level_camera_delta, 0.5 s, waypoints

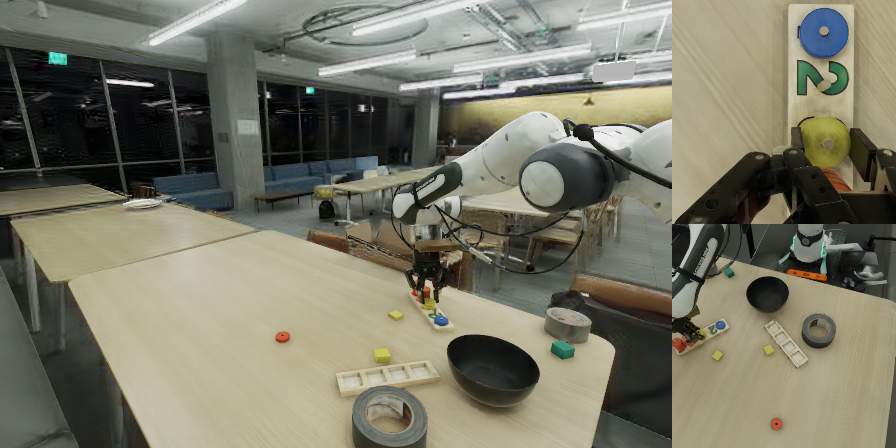R 268 471 868, 5 95 -30, -99 1 -13, 36. Camera 508, 0 26 96, 100 1 0

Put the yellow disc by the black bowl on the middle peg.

R499484502501500501544
